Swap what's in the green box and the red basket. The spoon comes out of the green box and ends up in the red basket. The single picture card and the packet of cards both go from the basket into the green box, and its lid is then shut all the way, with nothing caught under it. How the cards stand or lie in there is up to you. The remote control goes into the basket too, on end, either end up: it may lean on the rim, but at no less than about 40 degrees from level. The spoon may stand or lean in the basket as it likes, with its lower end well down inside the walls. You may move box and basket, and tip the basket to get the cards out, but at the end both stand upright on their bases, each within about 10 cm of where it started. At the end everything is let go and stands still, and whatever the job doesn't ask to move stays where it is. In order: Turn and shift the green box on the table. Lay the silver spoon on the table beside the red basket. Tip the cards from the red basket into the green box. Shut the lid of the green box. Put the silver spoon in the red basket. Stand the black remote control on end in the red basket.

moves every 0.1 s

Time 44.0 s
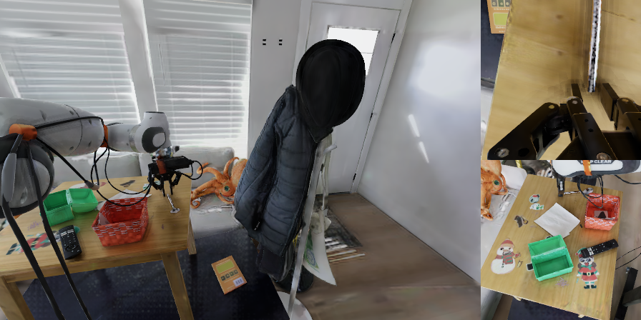C523 R423618436500600501414500450027e402534317

R500449486504503503500
R503434472507505505500
R505427455511507507500
R504443455508505505500
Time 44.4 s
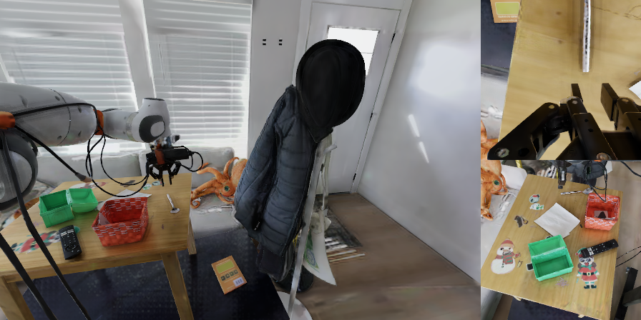C523 R424603435495599509412500453027e403527311

R502446446509505506500
R499451439511506507506
R499451433514507509506
R499464441510505506506
